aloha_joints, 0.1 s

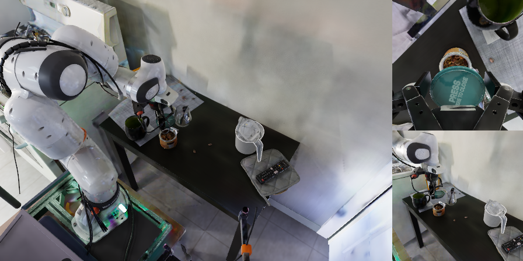R joints -10 -12 20 -157 6 146 42, 383 61 154, -1 1 -100, 62 79 0, 81. Camera -161 -544 1080, 51 38 -78, 60 -80 0
[-0.176, -0.202, 0.347, -2.745, 0.098, 2.544, 0.737, 0.96]

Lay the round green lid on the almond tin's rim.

[-0.206, -0.058, 0.347, -2.839, 0.011, 2.785, 0.750, 0.84]
